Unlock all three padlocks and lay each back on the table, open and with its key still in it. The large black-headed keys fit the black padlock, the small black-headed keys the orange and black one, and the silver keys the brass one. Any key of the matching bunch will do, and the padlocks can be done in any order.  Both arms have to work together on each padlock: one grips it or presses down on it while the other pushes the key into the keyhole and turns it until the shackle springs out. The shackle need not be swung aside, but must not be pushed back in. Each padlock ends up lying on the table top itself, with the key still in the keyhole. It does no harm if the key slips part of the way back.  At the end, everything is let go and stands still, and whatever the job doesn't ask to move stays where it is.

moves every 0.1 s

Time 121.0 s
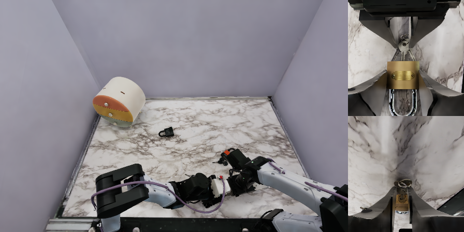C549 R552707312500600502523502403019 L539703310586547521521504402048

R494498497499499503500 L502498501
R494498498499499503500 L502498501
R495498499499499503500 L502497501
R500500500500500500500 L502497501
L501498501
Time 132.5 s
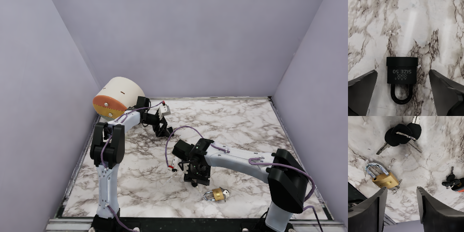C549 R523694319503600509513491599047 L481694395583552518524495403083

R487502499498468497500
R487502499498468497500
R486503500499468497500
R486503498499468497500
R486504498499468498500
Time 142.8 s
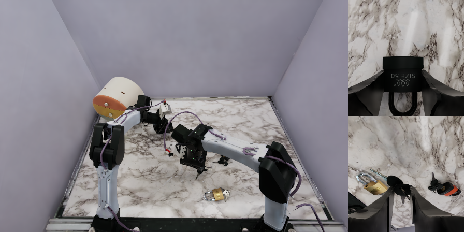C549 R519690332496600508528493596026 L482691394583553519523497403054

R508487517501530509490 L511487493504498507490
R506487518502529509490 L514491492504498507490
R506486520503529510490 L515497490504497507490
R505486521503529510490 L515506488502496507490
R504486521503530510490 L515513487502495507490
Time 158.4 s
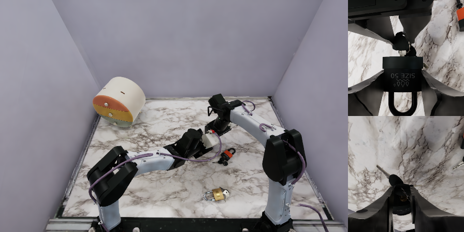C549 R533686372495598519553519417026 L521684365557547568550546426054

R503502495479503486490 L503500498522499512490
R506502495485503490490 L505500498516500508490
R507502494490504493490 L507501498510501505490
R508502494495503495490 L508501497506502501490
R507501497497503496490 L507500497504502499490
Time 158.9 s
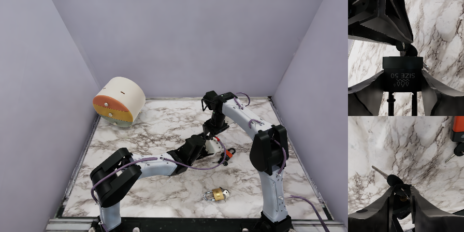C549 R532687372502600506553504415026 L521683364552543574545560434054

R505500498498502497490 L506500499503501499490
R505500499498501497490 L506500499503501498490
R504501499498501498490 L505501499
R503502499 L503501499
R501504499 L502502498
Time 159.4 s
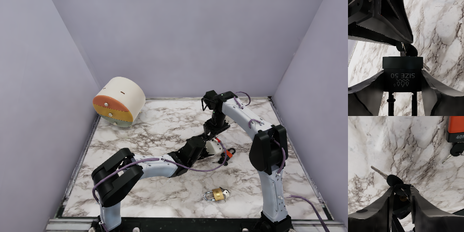C549 R533686371505600506552502414026 L522683364553540575546561436054

R500503499 L501501499
R500501500
hold
hold
R500500501500500500516
R500500501500500500516
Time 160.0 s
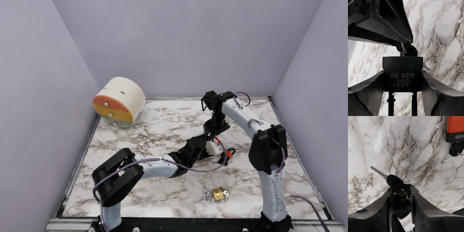C549 R533686370504600503552501414033 L522684364553540575546561435054

R500500501500500500515
R505502505502500498500
R509503508503501496500 L497502501
R510503509504501496500 L496502501
R510503509504501496500 L496502501
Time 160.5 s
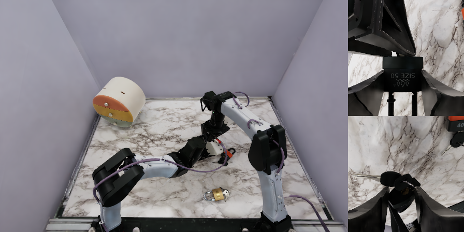C549 R531686369501600501552500415041 L523683363555539574545561435054

R510498509503501496500 L496502501
R510493508503501496500 L496502501
R509487507503500497500 L496502501
R509484506 L497502500
R510483505 L496507500493501498490
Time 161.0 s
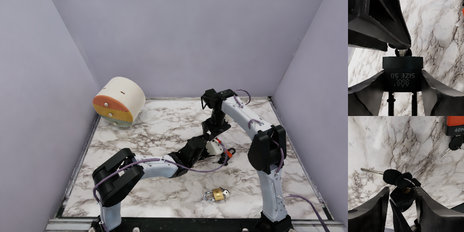C549 R532683371504600504552502414041 L523683363554539574545561435054

R511483504 L495512500487503493490
R513487504 L495516499481504489490
R515491502 L495517498478504486490
R516495502497499499500 L496518494476504485490
R517498502 L499518490475506484490
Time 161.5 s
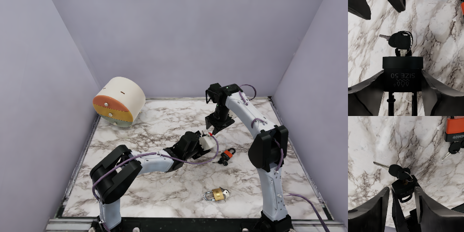C549 R537679375504600506550504414041 L520688366560546566550542424054

R517500503498498500500 L500518487474506484490
R516500503 L499519486473506484490
R515501505 L499520485472505484490
R513502505 L499522484471505485490
R513504506500497501500 L497528481474505487490
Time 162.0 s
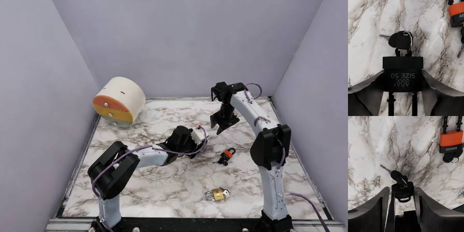C549 R543680377505600505550502413041 L518694365570550551553511416054

R511504507 L495531480478505489490
R508502505 L497525481484505492490
R508504505501498501500 L500518485490504493490
R508505507 L501511488495504494490
R506505506 L501510489496503496490
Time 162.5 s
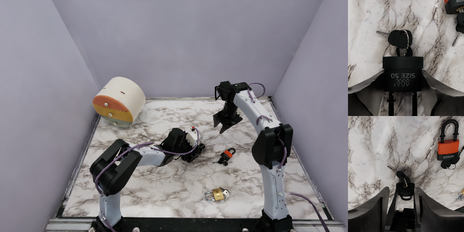C549 R547680379505600506551503414041 L515701362574552544552497415054

R508506505 L500510490496503497490
R508507505 L499511491495503498490
R507508505 L499512490495503498490
R508508505500498501500 L499512490495503498490
R507507505 L499513491495502499490
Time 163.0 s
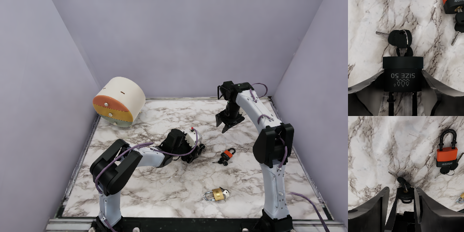C549 R550682381505600506550503414041 L515701362575550543552497415054

R507505505 L499513491495502499490
R505505503 L499513491495502500490
R503505502 L499513491495502500490
R501506500 L498513490495502500490
R500505500 L498513491495502500490
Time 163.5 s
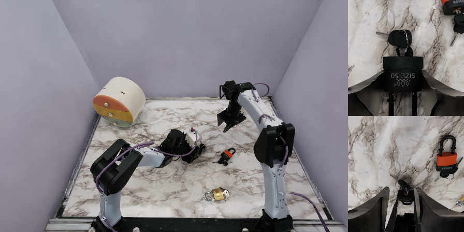C549 R552682382505600507551504414041 L516701362576549543551496414054

R499504500 L497513491495502501490
R500504500 L497512491495502502490
R500503499 L497512492495501503490
R499503499 L496512493496500503490
R499502499 L496511493496500503490
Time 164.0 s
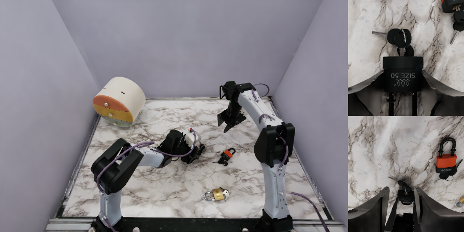C549 R552683382505600507552503415041 L515703361576549541551494414054

R498500499 L497507495497500502490
hold
hold
hold
hold
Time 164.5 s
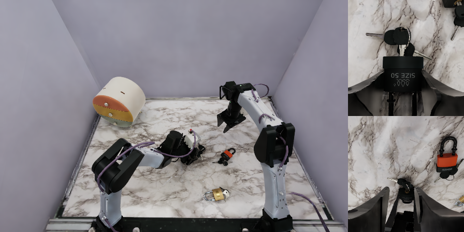C549 R552683382504600507552504415041 L515704360576550541551493414054

hold
R490509494499500502484
R479519489497500504484
R474522486497500505488
R466517488499500506483
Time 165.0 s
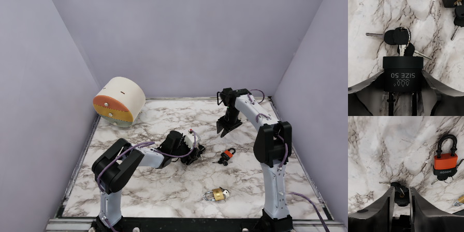C549 R549692378502600499552498415022 L515704360576550541551493414054

R462512490501500507484
R463509491501501507490
R473502495502502506500
R479500498502502505500
R483501499502502505500
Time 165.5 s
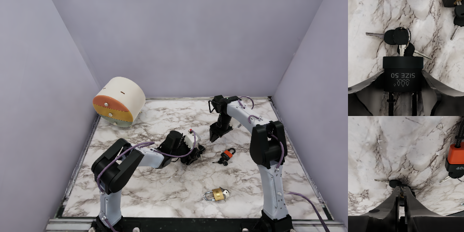C549 R540699374497600496553498415008 L515704360576551541551493414054

R484503497501502504500
R484504496500501503500
R485502497501501503500
R486502497
R488505496500501502500
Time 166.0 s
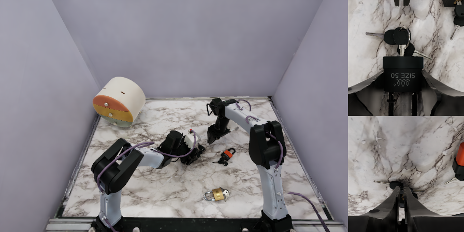C549 R537702373494600495553499415008 L514704360576551541551492414054

R488503496
R488502498500501502500
R489502497
R492501497
R493501497
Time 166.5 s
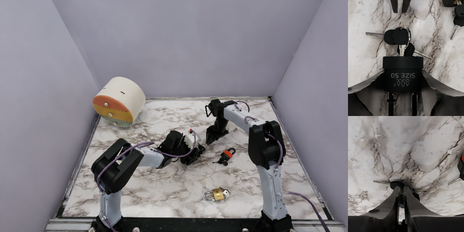C549 R535703373493600495552500415008 L514704360576551540551492414054

R494501497
R494500497
R494500497
R495500497
R497500498
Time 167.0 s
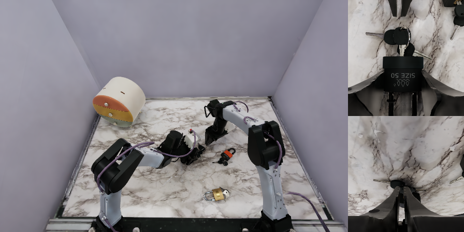C549 R534704372492600495552500415008 L514704360576551540551492414054

hold
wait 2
R502503499499500499500
R503505498500499498500
R504508497500499497500
R504510496500499496500
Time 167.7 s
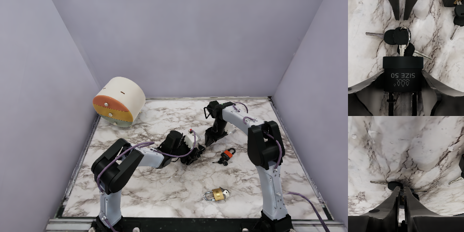C549 R534705371493600493552498414008 L514704360576551540551492414054

R503506499501499496500
R501504501502499497500
R499504501502499497500
R498504500502499498500
R497503499502499498500
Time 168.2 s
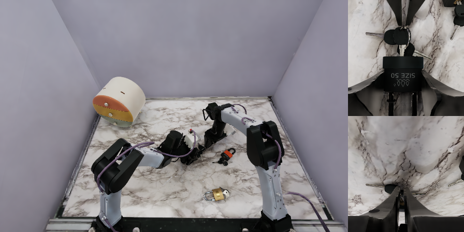C549 R533707369494600493553497415008 L514704360576551540551492414054

R496501498
R495499499
R493498498
R492497497
R491496496
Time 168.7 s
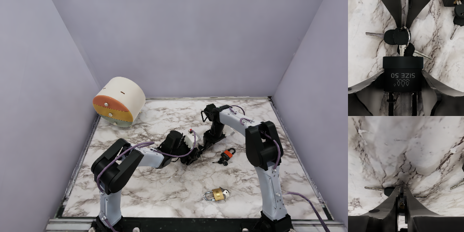C549 R532708369497600494552497415008 L514704360576551540551492414054

R490495495
R490494495
R489494494
R490494494
R490494494
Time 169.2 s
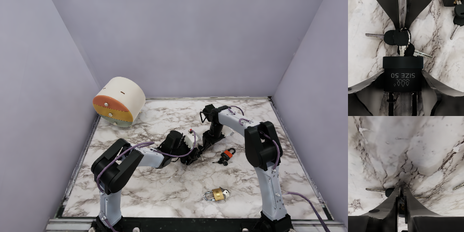C549 R532709369498600496551497414008 L514704360576551540551492414054

R490493494
R490493494
R490493494
R491493494
R500500500500500500500
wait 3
R497499498499500501500
R495499496498499502500
R492498494498499503500
R492498494498499503500
R490497492497499504500
R488497490496499505500
R486496488496499506500
R486496488496499506500
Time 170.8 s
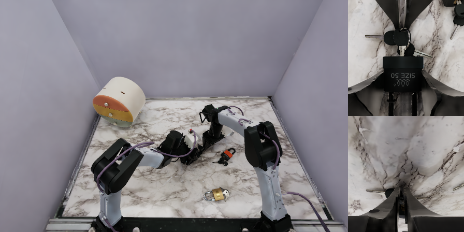C549 R532709369499600496551497414008 L514704360576551540551492414054

R484495486495498507500
R482494485494498508500
R481493485494497508500
R479492483494497509500
R477492481493497510500
R475491480492497511500
R473491478492497512500
R473491478492497512500
R474491478492497511500
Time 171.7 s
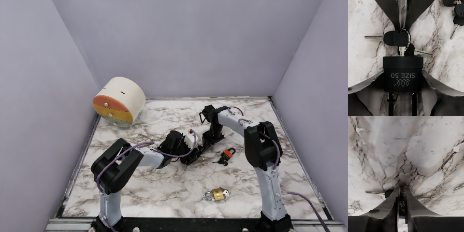C549 R532709369498600496550497414008 L514704360576551540551492414054

R500500500500500500500
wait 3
R493498494498499503500
R488496490496499505500
R487496490496499505500
R484494487495499507500
R481493484494498508500
R478492482493498509500
R478492482493498509500
R477491480493498510500
R475490478492497511500
R474490478492497511500
R473489477491497512500
R472489476491497512500
R472489476491497512500
R471488475491497513500
R471488475491497513500
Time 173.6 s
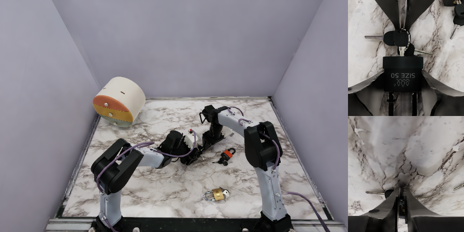C549 R532709369498600495549497413008 L514704360576551540551492414054

R470488475490497513500
R470488474490496513500
R470488474490496513500
R470488474490496513500
R470488474490496513500
R470488474490496513500
R470488474490496513500
R470488474490496513500
R470488474490496513500
R470488474490496513500
R477491481493497510500
R485494488495497507500
R492495494498498503500
R500497500500498500500
R506495504
R512493508
R518484511
R523476515
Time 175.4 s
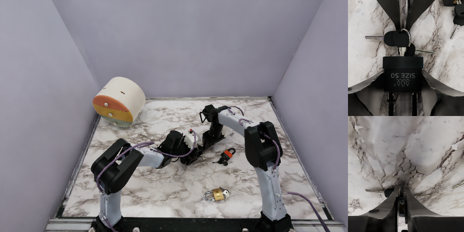C549 R531709369498600495551497414008 L514704360576551540551492414054

R528461519501500500517
R534452520501500499517
R536446518500500498527
R536444514499500497516
R530463506497500496511
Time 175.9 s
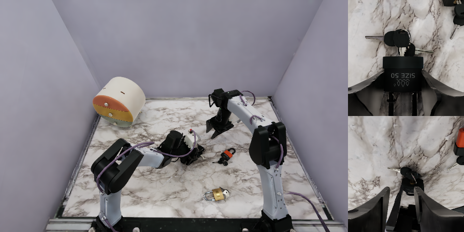C549 R537688378493600501550504414040 L514704360576551540551492414054

R525486498494499495500
R520504493492499495500
R517508496494500495500
R515504502498500497500
R514500505
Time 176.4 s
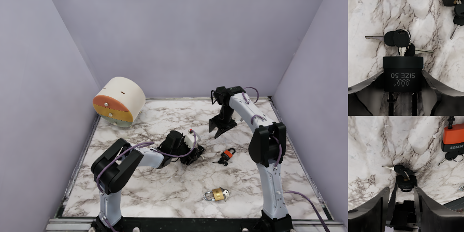C549 R540686375495600494551498414040 L514704360576551540551492414054

R512499505
R510500505
R507501503
R504502502
R501502501
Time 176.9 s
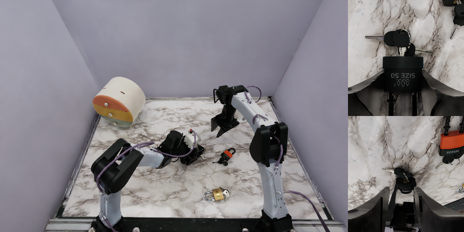C549 R543686376496600495551498414040 L514704360576551540551492414054

hold
hold
hold
hold
L501500501501500500522
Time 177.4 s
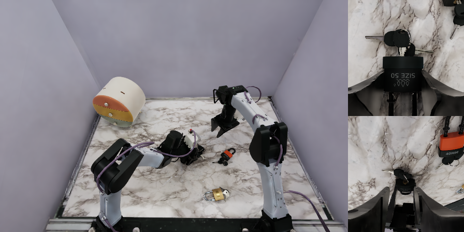C549 R543686376497600495551497414040 L514704360576551540551492414054

L501499501501500500522
L501498501501500500521
L500495503
L499490504
L499484504
L499471504
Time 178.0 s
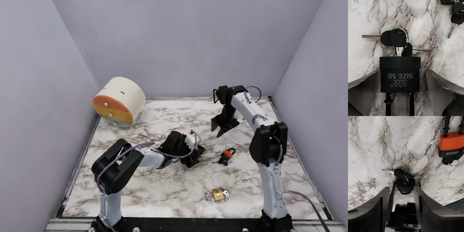C549 R543686376497600495551497414040 L515704359576552539550492414075

L499457504
L496440502
L495423502504499497500
L491417498506499495500
L485421492506499495500
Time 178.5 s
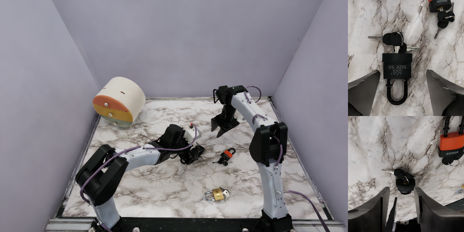C549 R543686376497600495551497414040 L513692356574556537550491414075

L487444494505499496500
L491464498503499497500
L496479503503500498500
L498484505503500498500
L501480508505500496500
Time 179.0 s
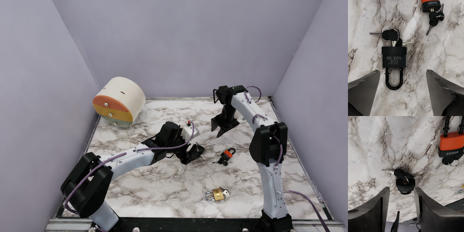C549 R543686376497600495551497414040 L509683352574556537550490414075

L502478509506500496500
L502478509506500495500
L502479509506500495500
L502482507505500496500
L503486504504500497500
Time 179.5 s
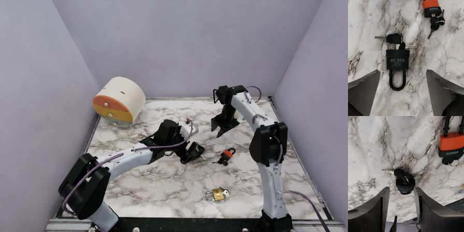C549 R543686376497600495551497414040 L509680354575553539551492414075

L504492502502501498500
L503497501
hold
hold
L500502500
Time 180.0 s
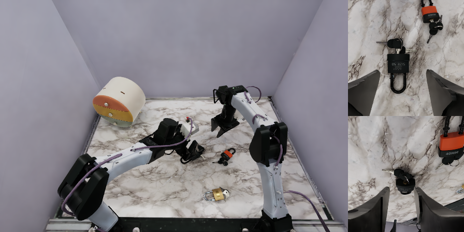C549 R543686376497600495551497414040 L510677354576551540550493414075

L500503500
L500503500
L500503500
L500503500
L500503500
L500502500
L500502500
L500502500
L500503500
L500503499
L500503499
L500503499
L500503500
L499503500
L499503500
L500502499
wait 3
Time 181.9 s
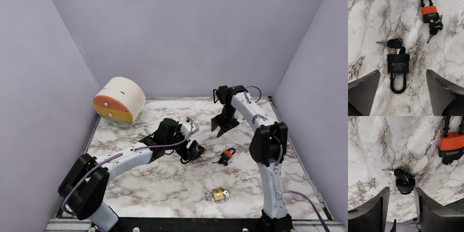C549 R543686376497600495551497414040 L510678354576551540550492414075

hold
hold
hold
hold
hold
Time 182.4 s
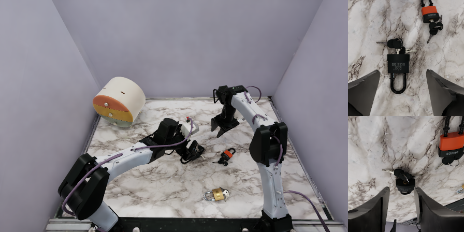C549 R543686376497600495551497414040 L510678354576551540550492414075

done
